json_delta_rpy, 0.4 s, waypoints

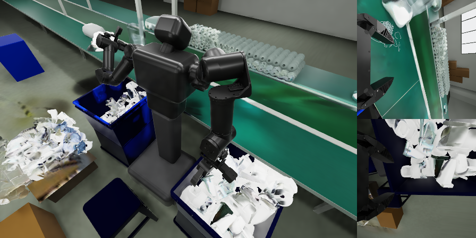R -308 -410 33, -28 12 -95, -94 16 30, 87. L 264 555 215, 73 -38 -57, -46 -89 0, 94. Camera -641 -521 847, 56 39 -73, 57 -82 0

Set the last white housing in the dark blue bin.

{"right": {"position": {"x": -0.2, "y": -0.2, "z": 12.9}, "rotation": {"roll": -0.2, "pitch": 0.4, "yaw": -0.1}, "grip": 0.93}}
